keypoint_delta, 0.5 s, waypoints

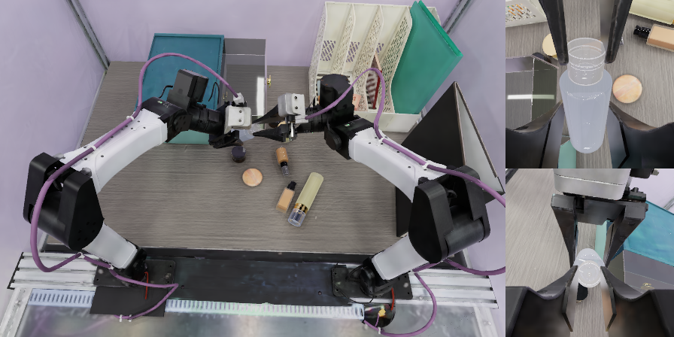R 20 598 439, -99 12 -2, -6 -39 92, 25. L -22 655 458, 84 53 14, -3 29 -96, 40. Camera 834, 1 88 48, 100 -1 0

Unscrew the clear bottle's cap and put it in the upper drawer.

R511486502507504492504521444 L499502504501491512502517437
